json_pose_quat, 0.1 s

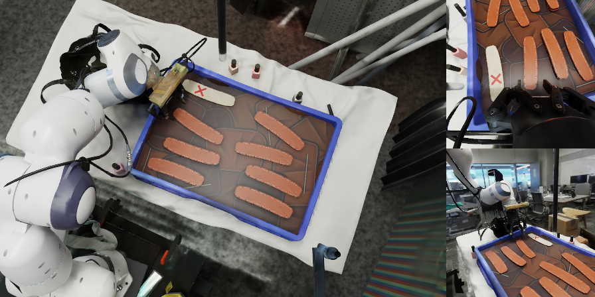R 554 -54 101, -12 -48 -87, -97 25 0, 62. Camera 229 -324 1272, 21 7 -97, 33 -95 0
{"arm": {"position": [0.554, -0.054, 0.101], "rotation": [0.202, 0.591, -0.764, 0.159], "gripper": 0.062}}

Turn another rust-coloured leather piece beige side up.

{"arm": {"position": [0.555, -0.054, 0.088], "rotation": [0.203, 0.591, -0.764, 0.159]}}
